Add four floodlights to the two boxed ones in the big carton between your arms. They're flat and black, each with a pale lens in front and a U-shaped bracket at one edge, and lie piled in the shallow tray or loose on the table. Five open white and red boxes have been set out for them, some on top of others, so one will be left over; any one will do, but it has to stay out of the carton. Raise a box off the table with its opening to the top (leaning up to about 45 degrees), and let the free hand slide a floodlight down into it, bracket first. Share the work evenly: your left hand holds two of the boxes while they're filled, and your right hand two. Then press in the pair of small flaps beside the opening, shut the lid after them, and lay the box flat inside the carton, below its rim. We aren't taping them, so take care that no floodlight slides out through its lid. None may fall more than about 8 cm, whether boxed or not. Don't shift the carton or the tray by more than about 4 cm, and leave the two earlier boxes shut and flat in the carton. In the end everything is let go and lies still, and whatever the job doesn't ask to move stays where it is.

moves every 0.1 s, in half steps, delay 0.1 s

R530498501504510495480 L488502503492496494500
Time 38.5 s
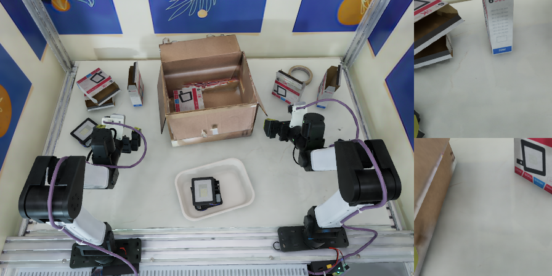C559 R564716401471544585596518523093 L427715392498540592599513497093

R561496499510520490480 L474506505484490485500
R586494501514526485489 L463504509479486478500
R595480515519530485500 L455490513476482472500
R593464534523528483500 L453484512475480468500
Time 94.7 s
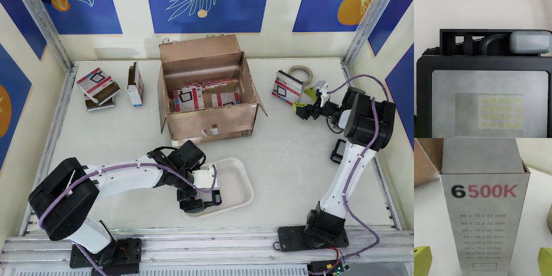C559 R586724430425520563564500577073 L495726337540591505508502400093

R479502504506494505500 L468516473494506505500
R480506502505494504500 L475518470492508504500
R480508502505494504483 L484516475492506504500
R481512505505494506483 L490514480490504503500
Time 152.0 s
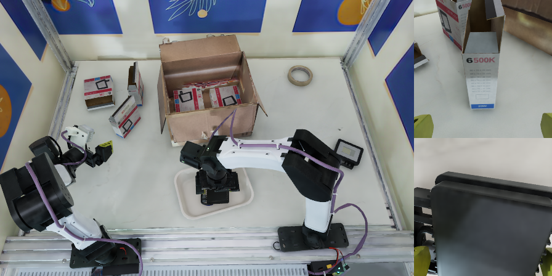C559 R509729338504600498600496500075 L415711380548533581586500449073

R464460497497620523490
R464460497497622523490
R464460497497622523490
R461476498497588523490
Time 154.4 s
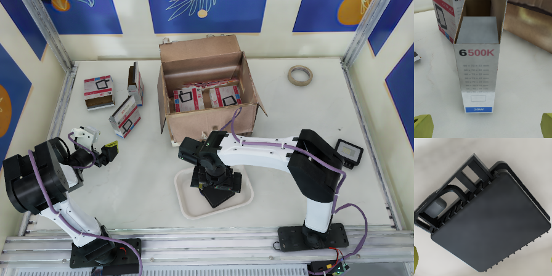C559 R508723339504600498600496494093 L418718384549530582586498450073

R473446502508378539500 L508502565527494501500
R475442509507418553500 L508496567527494501500
R472444506505452552500 L502482560526496502500
R470444509503470555500 L503478555526496502500
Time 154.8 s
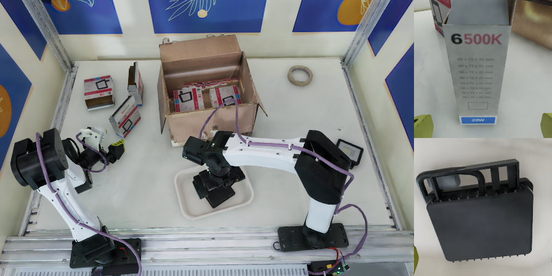C559 R511722339500600499589501545093 L421723389549525584587497450073

R462450506503476555500 L506482551522496502500
R466452504501480554500 L512494547518496499500
R460450502502484547500 L509494537514496501500
R456448501503484545500 L505496529513496500484
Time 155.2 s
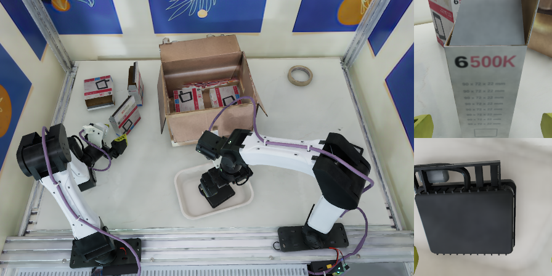C559 R514721341491600499587509549093 L423723394549519585586499450073

R459450501501486544500 L503496525512496501484
R467452500501486541500 L507504523510498500491
R469450501501488541500 L510508523508498499500
R467448500502486542500 L510510523508498499500
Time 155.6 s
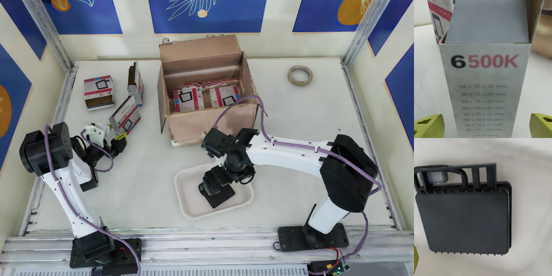C559 R515720341486599499586513549093 L423724395550517585587499450057

R466450499502486540500 L508504522508498499500
R461450498503486538500 L505498519507498501500
R456452498503486538500 L501494518509496502500
R457454497503486535500 L501494518509496502500
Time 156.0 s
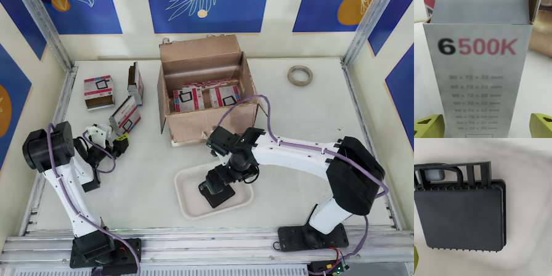C559 R516720342483599499586515549093 L424726395550517585586497449057

R457454497503486535500 L501494518509496502500
R456452498503488535500 L501496518508498503500
R460458499501490531500 L502498514506498502500
R470470497500492523500 L498498509
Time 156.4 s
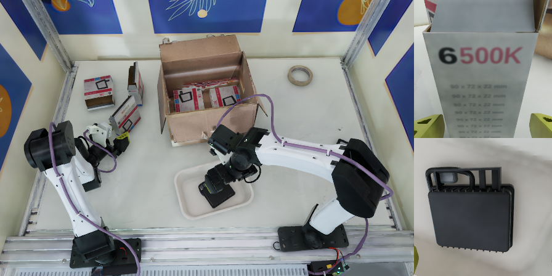C559 R514717342476597500583521552093 L425725397550515585586499450057

R479486494497494513500 L499500504
R488494496497496508500
R495496496
hold
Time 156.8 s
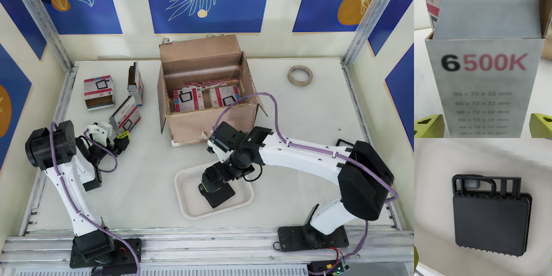C559 R511714341468595499579527554093 L425725398549514586587500450057

hold
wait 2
R501506498509504485500
R501512496519508469500
R497518490526510457500
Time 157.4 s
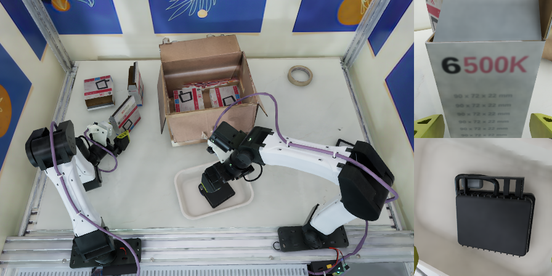C559 R511714341469595500579526555093 L425725398549514586587500450057

R496524489530510448500
R499530492534512443500
R505532494537514440500
R506528492538512441500
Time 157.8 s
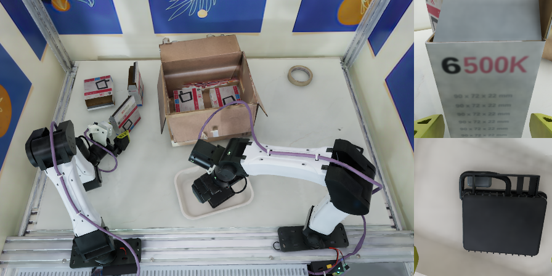C559 R506717336486598511581505558093 L425725398549514586587500450057

R505526494540512442500
R515536509529508456500
R525548527519506472500
R537544531512504481500
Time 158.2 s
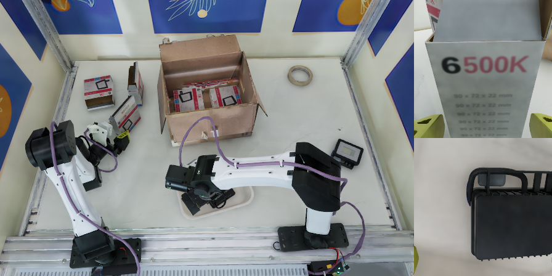C559 R502721333505597523580483557093 L425725398549514586587500450057

R538544529511504483500
R533530526510502487500
R529514528512500491500
R532510527511498493500
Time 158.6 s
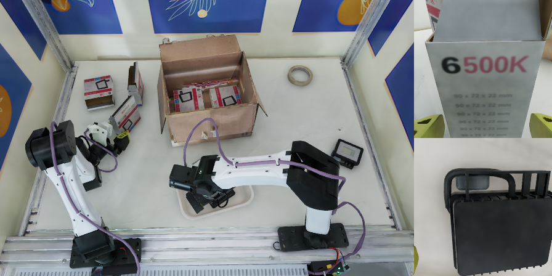C559 R506726336508597523581480555093 L425725398549514586587500450057

R534506529511498493500
R524504521504498501500
R516506515497498508500
R513510513493498512500
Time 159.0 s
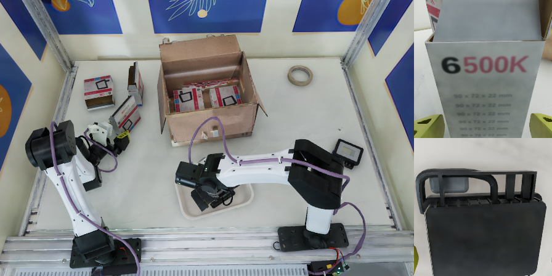C559 R509728338507597523581481555093 L425725398549514586587500450057

R509514507491496515500
R509514507492496514500
R512516507493496512500
R515516507493498509500
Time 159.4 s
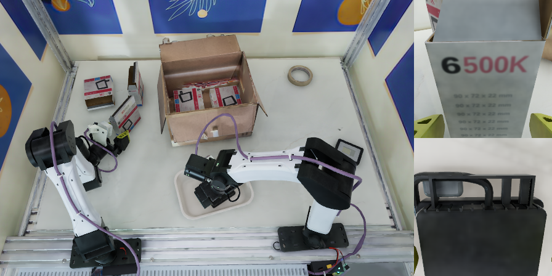C559 R510729339496598517582494556093 L425725398549514586587500450057

R518518506491500508500
R519516505492500507500
R516512502
R514510501
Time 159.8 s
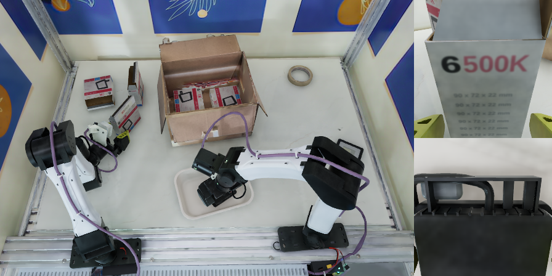C559 R511731340490599512583502556093 L425725398549514586587500450057

R513508500
R513508500501500493500
R514506501501500493500
R514506501501500493500
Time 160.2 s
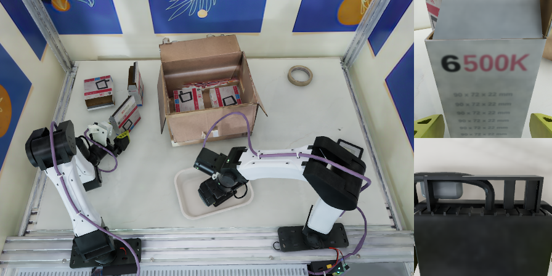C559 R511731340489599512582503557093 L425725398549514586587500450057

R513506500501500493500
R513506500
R510506500
R510506500
R510506500
R510504500
R510504500
R510504500
R510504500
R507504501
R504504501
hold
